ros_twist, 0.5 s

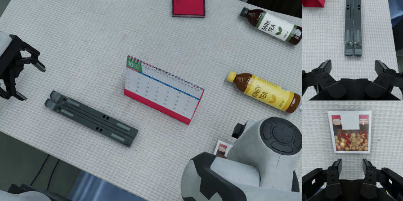R 294 -168 70, -10 0 -100, -1 -100 0, 42. L 312 397 98, -1 -46 -89, -100 3 0, 85. Camera 128 -34 885, 32 14 -94, 41 -91 0

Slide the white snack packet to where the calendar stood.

right_twist: {linear: {x: -0.025, y: 0.005, z: -0.082}, angular: {x: 0.00, y: 0.00, z: 0.00}}
right_gripper: {position: 0.042}
left_twist: {linear: {x: 0.000, y: 0.000, z: 0.000}, angular: {x: 0.00, y: 0.00, z: 0.00}}
left_gripper: {position: 0.085}
